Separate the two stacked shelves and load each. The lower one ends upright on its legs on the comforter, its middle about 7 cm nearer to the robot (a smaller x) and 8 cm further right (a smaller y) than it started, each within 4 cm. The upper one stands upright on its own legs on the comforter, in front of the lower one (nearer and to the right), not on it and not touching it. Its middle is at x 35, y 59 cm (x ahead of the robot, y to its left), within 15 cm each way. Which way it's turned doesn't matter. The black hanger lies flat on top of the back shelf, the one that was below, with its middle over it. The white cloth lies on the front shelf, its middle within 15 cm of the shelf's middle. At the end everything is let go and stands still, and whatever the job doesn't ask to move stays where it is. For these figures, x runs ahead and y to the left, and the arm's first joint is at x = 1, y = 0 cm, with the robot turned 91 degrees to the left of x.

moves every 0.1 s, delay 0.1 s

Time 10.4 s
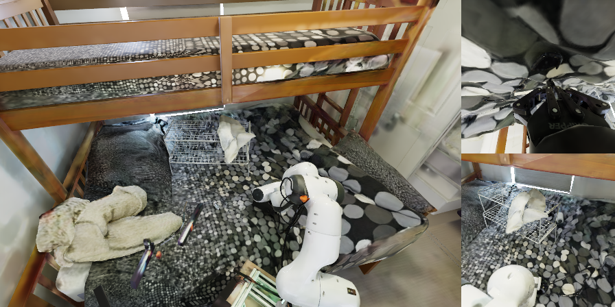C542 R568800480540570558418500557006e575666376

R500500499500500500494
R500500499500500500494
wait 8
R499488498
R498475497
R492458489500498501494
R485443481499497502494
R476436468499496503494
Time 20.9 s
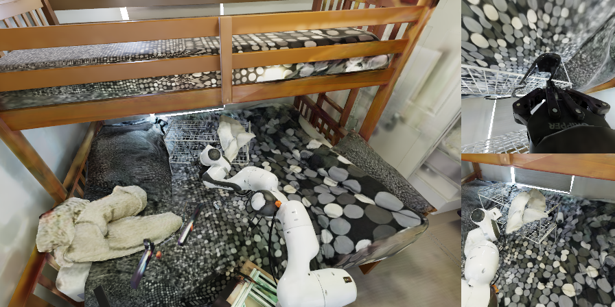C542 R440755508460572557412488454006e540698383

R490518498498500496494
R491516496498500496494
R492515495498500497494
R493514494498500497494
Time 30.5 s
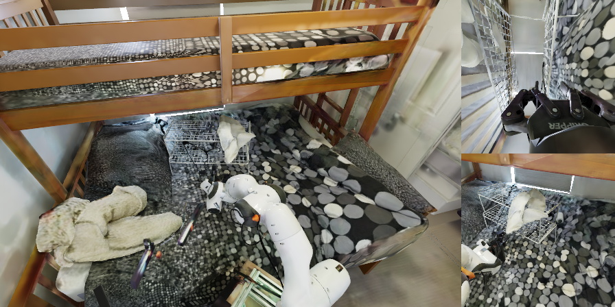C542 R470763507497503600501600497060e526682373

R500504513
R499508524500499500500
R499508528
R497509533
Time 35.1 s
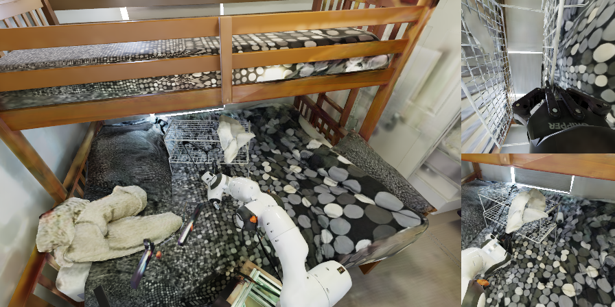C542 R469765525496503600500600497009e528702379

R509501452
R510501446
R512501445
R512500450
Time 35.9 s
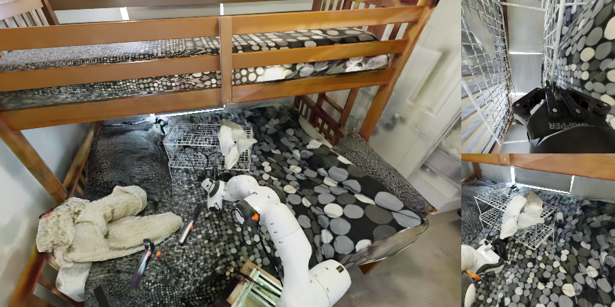C542 R471765511497503600500600497009e527686375

R511500468e495470485
R511500470e494472485
R511500471
R511500470
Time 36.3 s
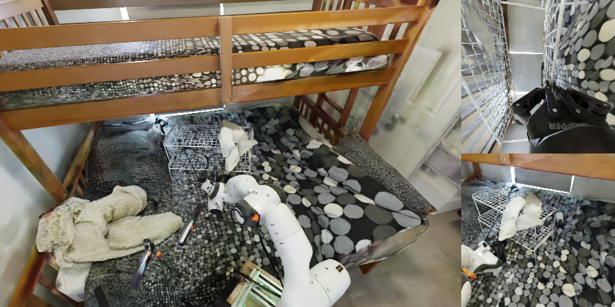C542 R471765507496503600501600497009e526683373

R511500470
R511500472
R511500474
R510500477
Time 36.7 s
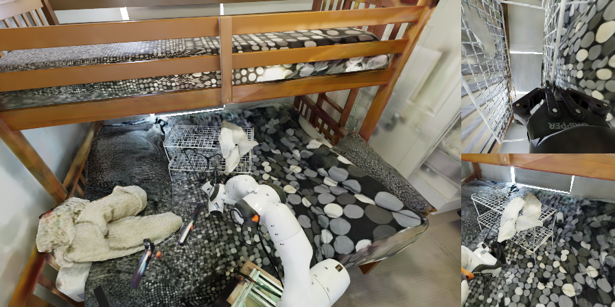C542 R472765505496503600501600497009e525681372

R510500478
R510500479
R510500480
R510500480
R510500480
R510500480
R510500480
R510499480
R510499480
R510500480
R510500480
R500500500500500500491
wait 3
R500500500500500500540
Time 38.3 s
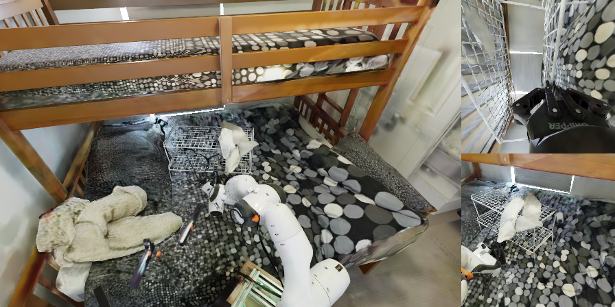C542 R472765504496503600501600497009e525680372

R500500500500500500540
R500500500500500500540
R502498500501500500540
R504497499500500500531
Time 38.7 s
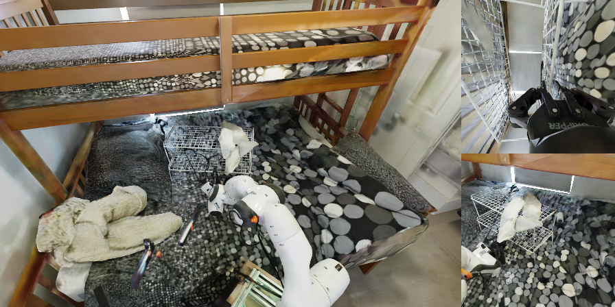C542 R471766504495504600502600496033e524681372

R504497499500500501522
R503497499500500501513
R502497498
R501497498
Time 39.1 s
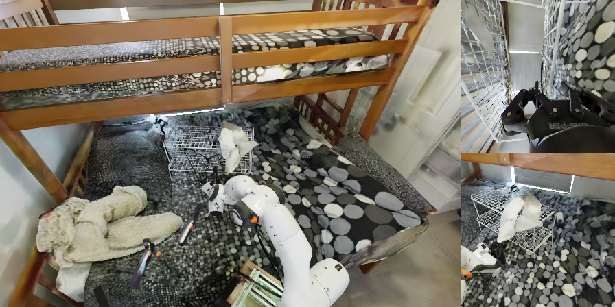C542 R471766505495503600502600497060e524681372

R501497498
R501497498
R501498498
R502499498
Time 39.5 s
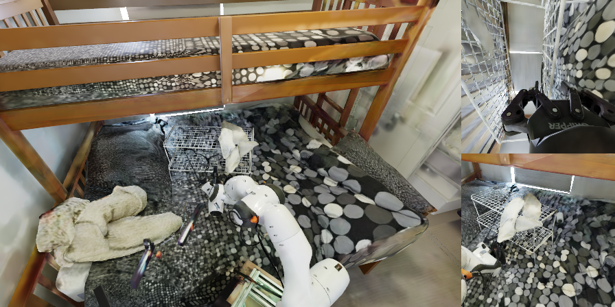C542 R471766505495503600501600497060e524681372

R502500497
R501500498
hold
hold
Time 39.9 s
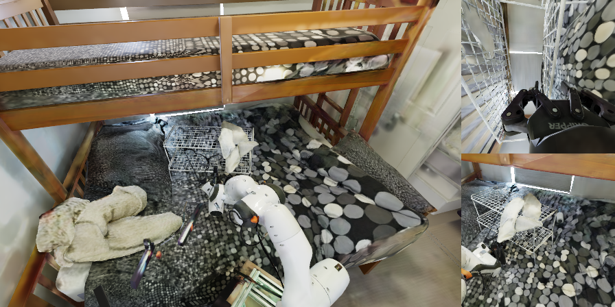C542 R472765504495504600501600496060e524680372

hold
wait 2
R500493487499501501500
R501486474498502501500
R501482468497503502500
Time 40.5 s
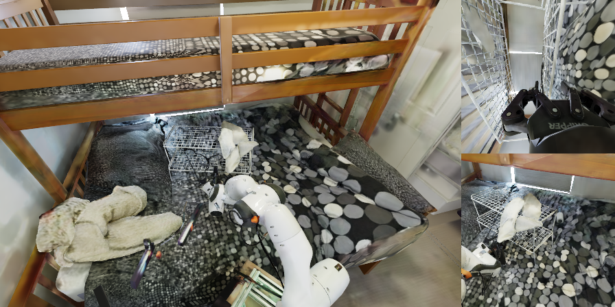C542 R472765503495504600501600496060e525678371

R498460469496506503500
R495442473495509504500
R490427480496510502500
R486421485496510500500
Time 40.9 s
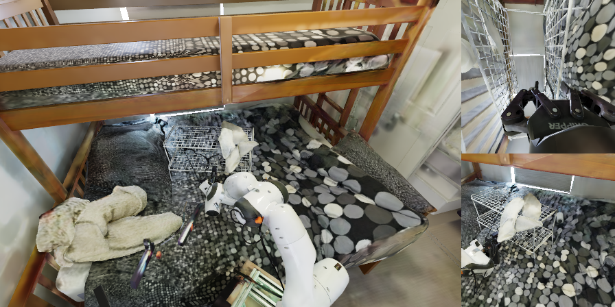C542 R470754496500508600496600492060e526669366

R482422489498509498500
R481426492499508497500
R478430492502508495500
R476432494504508493500
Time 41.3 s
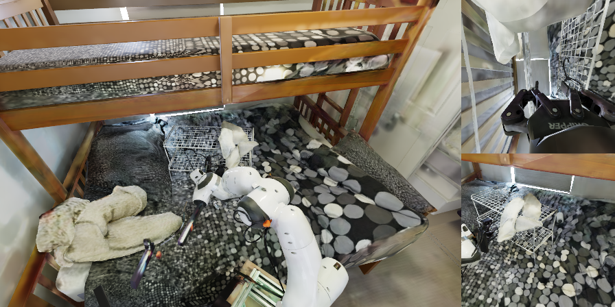C542 R464729493508508599494600492060e527658359

R483454497504506493500
R489476500502505495500
R497495503500504496500
R502502505500504497500
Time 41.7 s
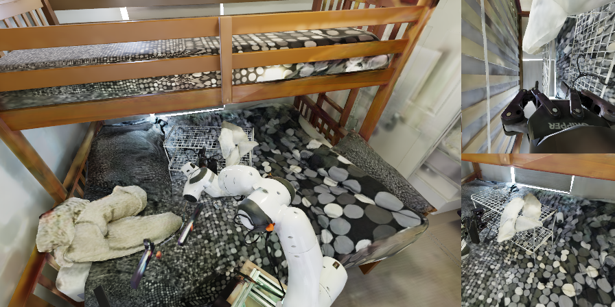C542 R459714491511504599498600496060e527654355

R502503505500504498500
R501503505500503498500
R499503505500503498500
R497502504
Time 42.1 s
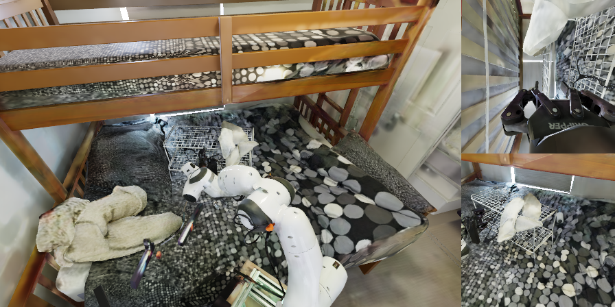C542 R460714491513504599499600496060e527654355

R497502503
R497501502
R498500501
hold
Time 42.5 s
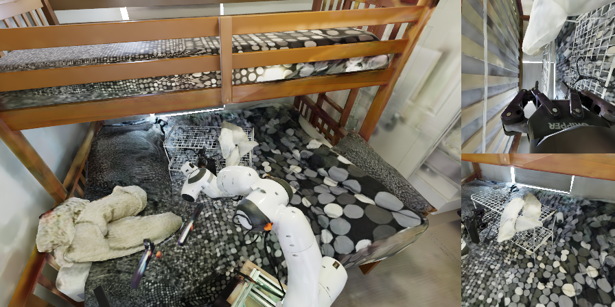C542 R459715492515504599500600496060e526656356

hold
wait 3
R504503514501501500500
R506507528502503500500
R507509532503504500500
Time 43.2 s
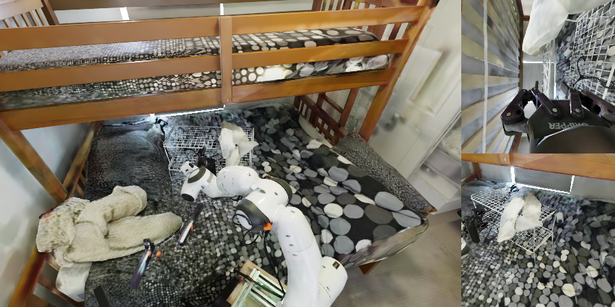C542 R459715493515503599500600497060e526657357

R506509537502503500500
R504508536
R502505533502501499500
R500503529
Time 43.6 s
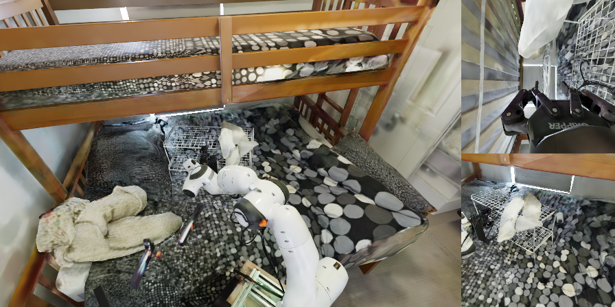C542 R463717502520501598500600499060e525663361

R498502523
R496502520
R496501517
R496501516
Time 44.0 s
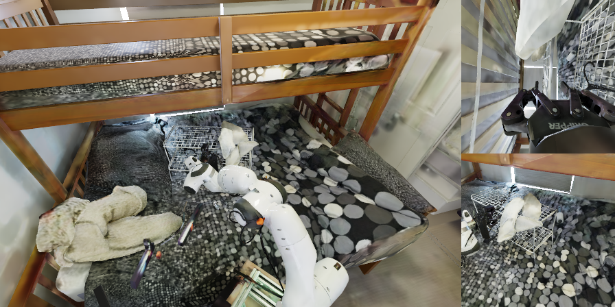C542 R464717508521500598500600500060e524668365

R497501515
R497502515
R497502515
R497502512
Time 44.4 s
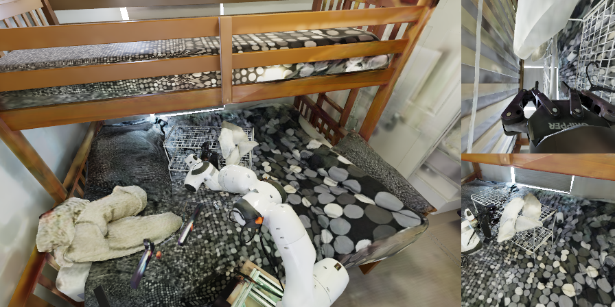C542 R464717511521500598500600500060e524670366

R496502509500498500460
R495502506500498500460
R495502504500498500460
R495502504499498500460
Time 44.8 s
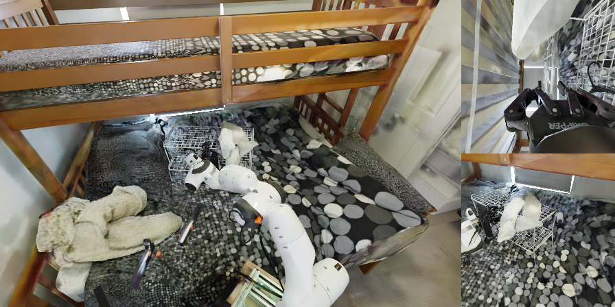C542 R465717513522500598500600500042e524672367

R495501503499497499463
R496501503500498499472
R498500502500499500482
R499504500500499500491
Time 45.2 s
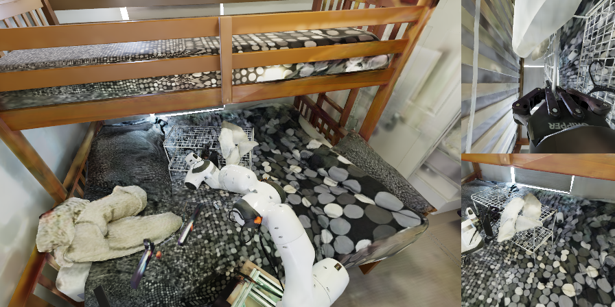C542 R464717513521500598500600500008e524673367

R499504500500499499491
R499504500500499499491
R499504500
R499504500
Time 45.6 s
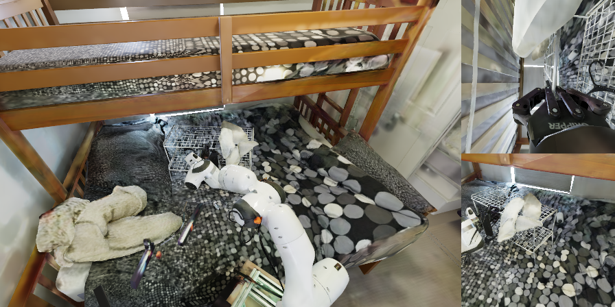C542 R464717514520500598500600500008e523673367

R499504500
R499504500
R499504500
R499504500
R499504500
R499504500
R499504500
R499504500
R499504500
R499504500
R499504500
R499504500
R499504500
R499504500
R499504500
R499499499
R499494499
R499485498501499500491
R499477498502499500491
R499468495
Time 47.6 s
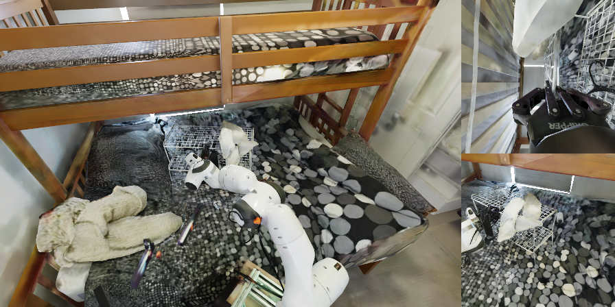C542 R463717514520500598501600500009e523673367

R498458493503500500491
R498452490503500500491
R499448488504500499491
R502450488504501499491
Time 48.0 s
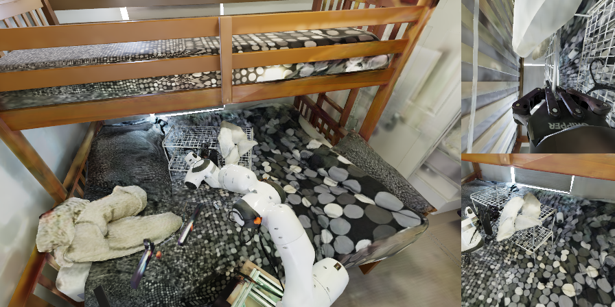C542 R462715513519500598500600500009e523672367

R503454490504501500491
R504457491504501500491
R505460492504502500491
R507461493504502500491
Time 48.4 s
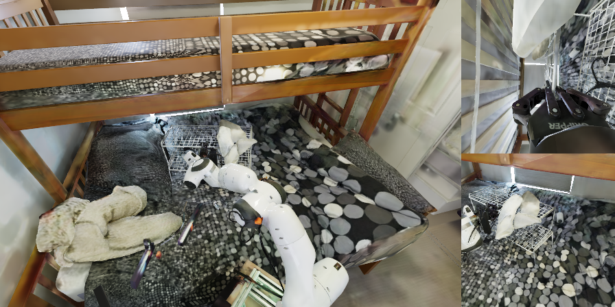C542 R461713512518500598501600499008e524670366

R507461493504502500491
R507462493504502500491
R506467494504502500491
R505477496503502500491
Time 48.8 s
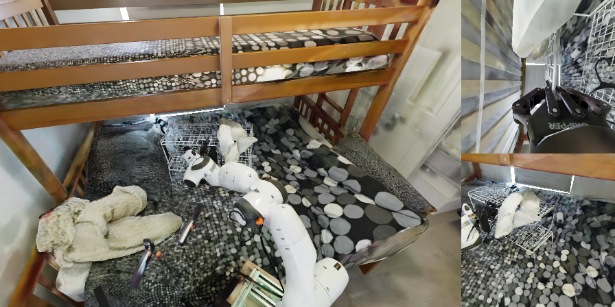C542 R462708511518499598500600501008e524668365

R502489497
hold
R498504500500500500492
R497506501500500500493
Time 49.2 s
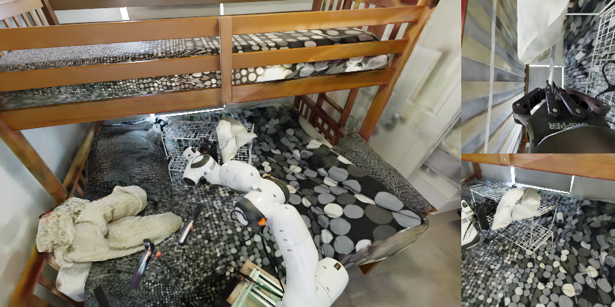C542 R464701510520496598501600504007e525664363

R497508502499499500492
R497508502
R497508502
R497508502
R497508502
R497508502
R498508503
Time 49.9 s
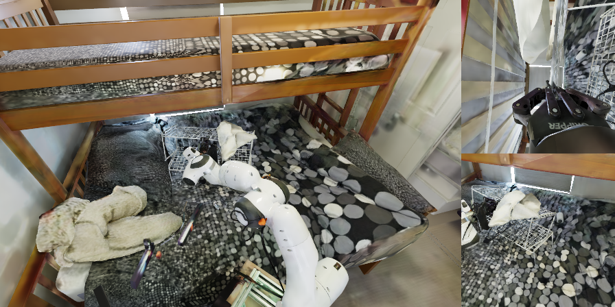C542 R463701510520496598501600504007e525664363

R499507503
R501503504
R504495504
R506491504
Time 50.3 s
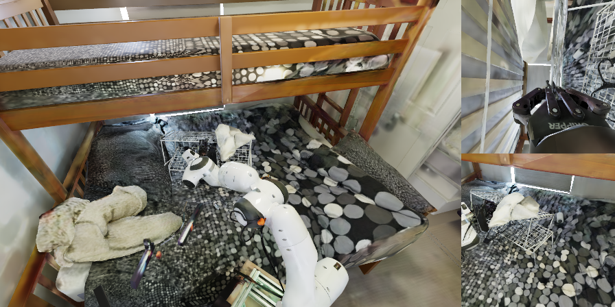C542 R461705510518498598502600502007e525666364

R506491504
R506491503
R505492502
R503494500
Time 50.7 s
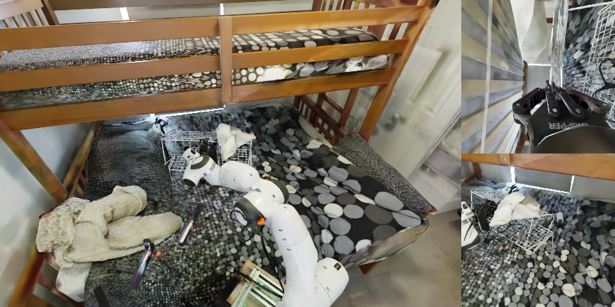C542 R462705511519498598501600502007e525666364

R502495499
R500497498
R500498498
R499498497
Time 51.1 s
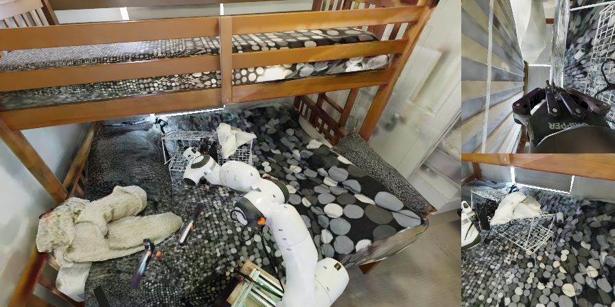C542 R463704511519497598501600503007e525666364

R499499497
R499499497497501500493
R499500497493501501493
R499502497486500501493
R499506497480500502493
R500510497475499503493
R500514497473498503493
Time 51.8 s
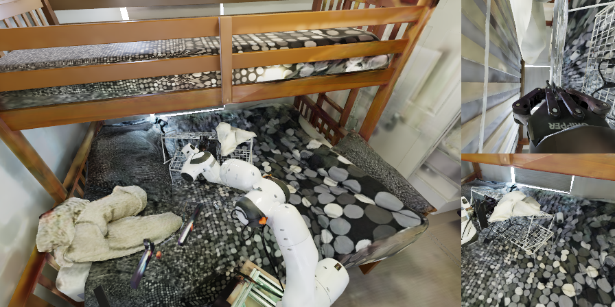C542 R463701511521507598500600493007e526665364

R499519496472498504493
R498522495472498505492
R497523495474498505492
R497522497477498505492
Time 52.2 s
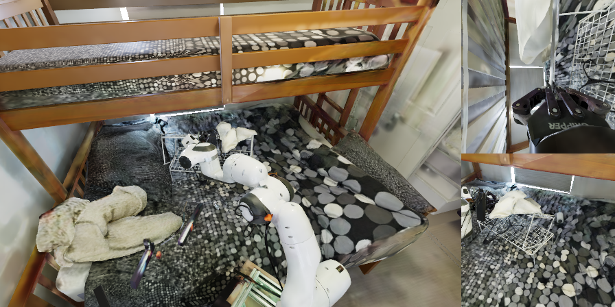C542 R464702510521531593498595469008e530663365

R496516499484498504492
R494513500490498503492
R492514500494499503492
R492515500496499503492
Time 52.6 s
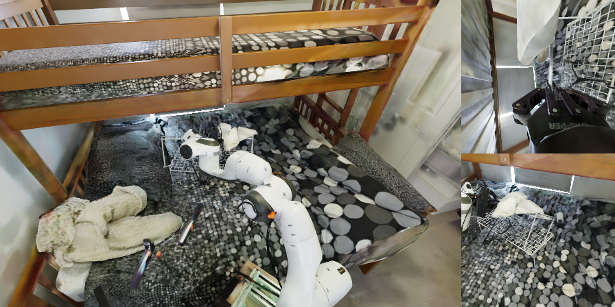C542 R465703510520544588497590456008e532663366

R492515500497499503492
R492515500497499503492
R492514500497499503492
R493513499497499502492
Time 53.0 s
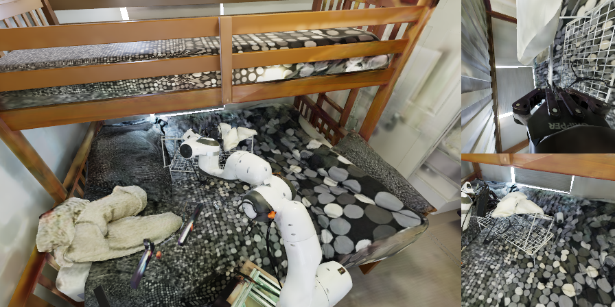C542 R464703510520545587497589455008e532664367

R495511499
R498509500
R500506500
R501504500
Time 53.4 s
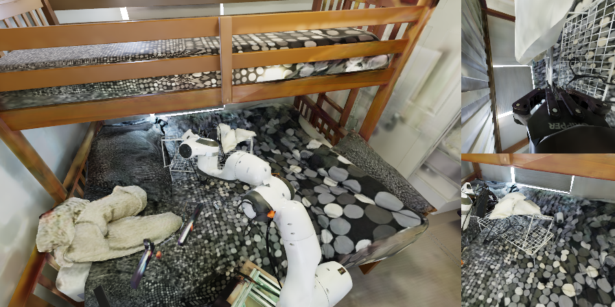C542 R462705510519547586495588453008e531665367

R502504500
R502503501
R502503501
R502503501
R502503501
R502503501
R502503501
R502503500
R502503500
R504502499500501499492
R506501498500503498492
R509499495500506497492
R512497492500508495492
R512497492500508495492
R514495492500509495492
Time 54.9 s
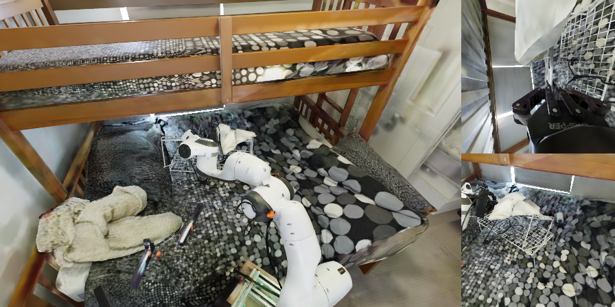C542 R462706509520547586496588453008e531665367

R516493493500510495492
R518492493500511495492
R520490493501512495492
R522488493501512495492
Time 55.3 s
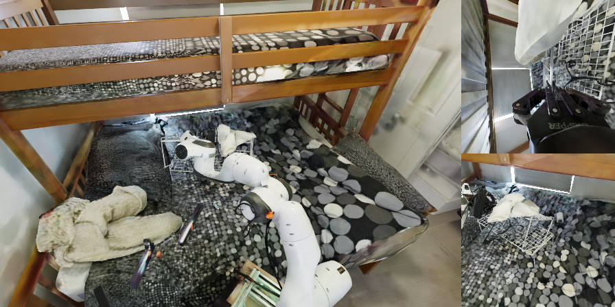C542 R462706507524548585496588452008e530665367

R523488493501512495492
R523487493501512495492
R521487494501511495492
R520487494502510495493
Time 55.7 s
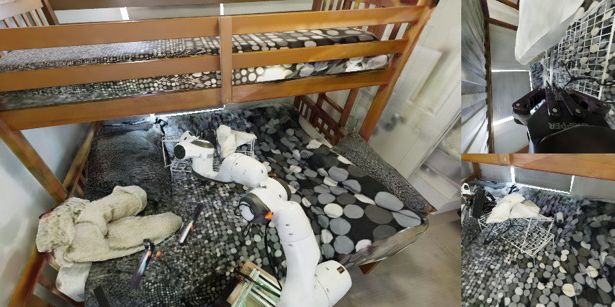C542 R463706506527548584496587451007e529666366

R519487495502509496493
R518486495502508496492
R517486496502508496493
R514486498502506497493
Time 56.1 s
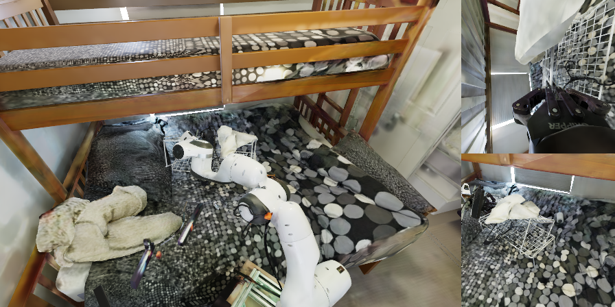C542 R465707505531548582495587451007e528666366

R510485500503503497493
R505484503503501498493
R501484504503499499493
R498485503503498500493
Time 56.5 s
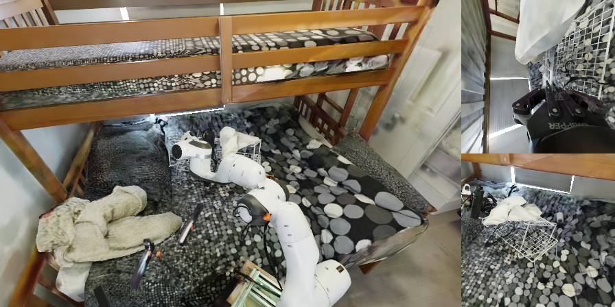C542 R469707504537548580494587451007e527666366

R497487503503498500493
R496489502503498500493
R494493501502497499493
R494497501501497499493
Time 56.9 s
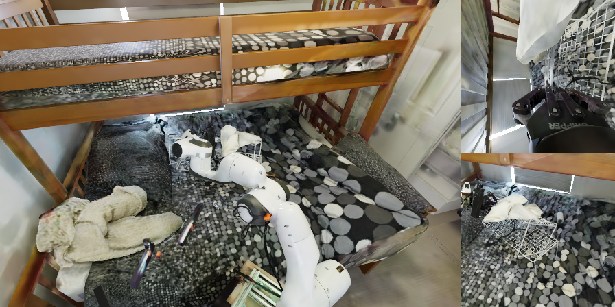C542 R470703505538546580494588452007e527666365

R492502499
R492505499
R494505500
R496505501
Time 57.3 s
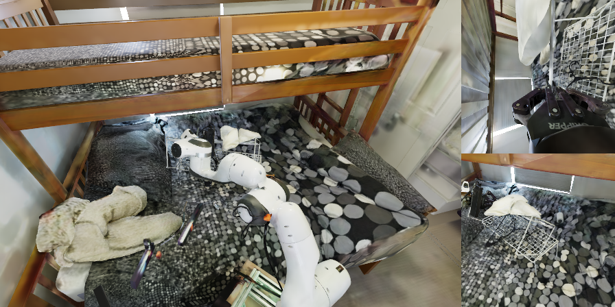C542 R469702505537545581496588453008e527665365

R498504501
R499503502
R499502502
R499502502
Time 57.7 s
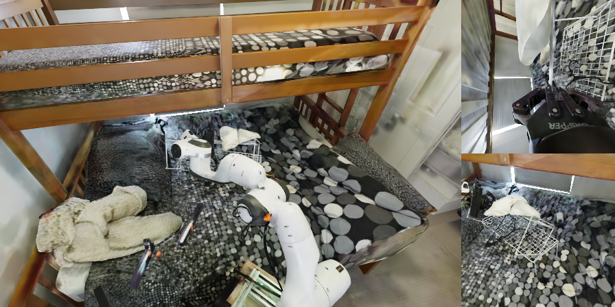C542 R468703505537545581496588453008e527665365

R500501502
hold
hold
hold
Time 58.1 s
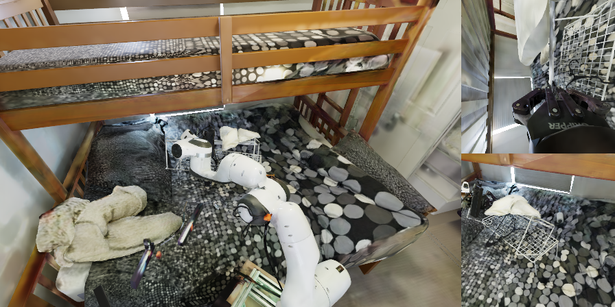C542 R468703505536545582496588453008e527665365

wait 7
R501497498501500501492
R502495496502500502492
R506489491504499503492
R510483485507499505492
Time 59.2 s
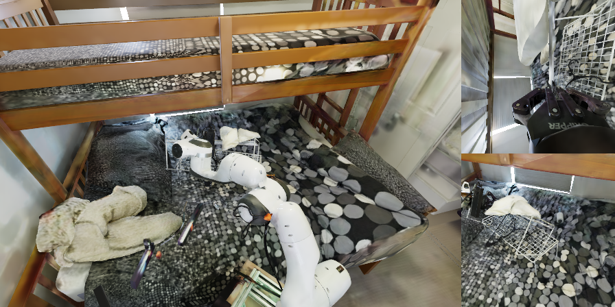C542 R468703505535546582496588453008e528665365

R517478478509498506492
R523475472510498506492
R528477466511497506492
R531480461511497505492
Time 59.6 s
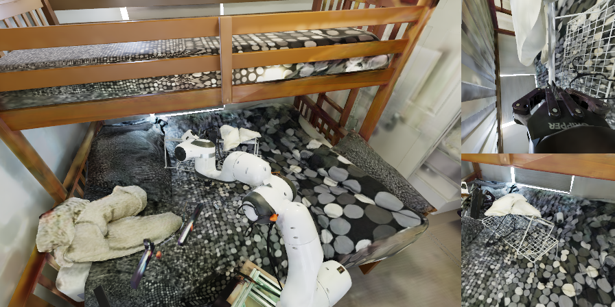C542 R469699503530541586493591460008e532657362

R529487458511497504492
R527493458511497503492
R523496466508498502492
R520498470507498501492
